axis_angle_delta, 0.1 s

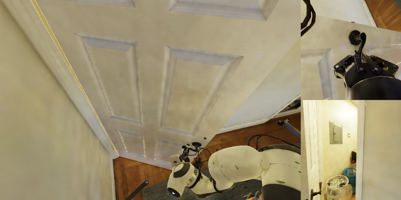R 509 162 128, 69 -61 -39, -34 22 -92, 15. Camera 235 507 1101, 60 -16 -79, -26 -97 0

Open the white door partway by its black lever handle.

position: -1.7 1.5 -0.3; rotation: 0.93 -0.01 -0.37 2.7; gripper: 0.0
